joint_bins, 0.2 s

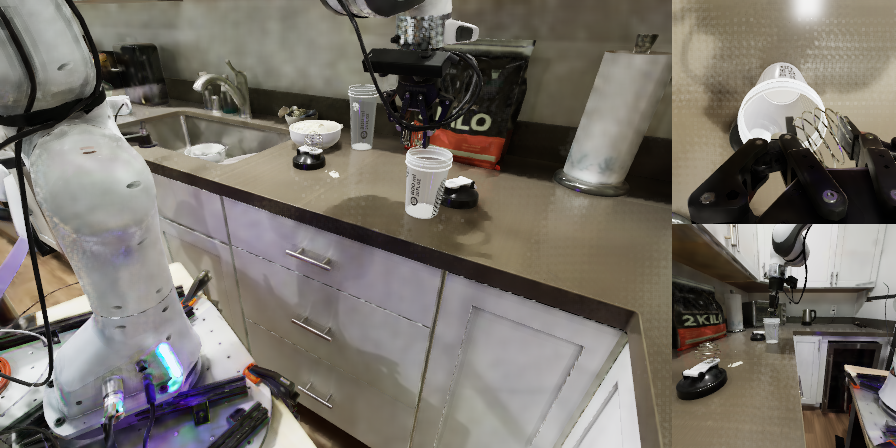R joints 0 -8 -10 -126 3 126 -26, 533 -78 159, 12 3 -99, -28 96 0, 42. Camera -22 -502 368, 55 66 -51, 77 -64 0

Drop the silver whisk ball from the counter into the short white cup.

127 130 126 129 129 129 124 6
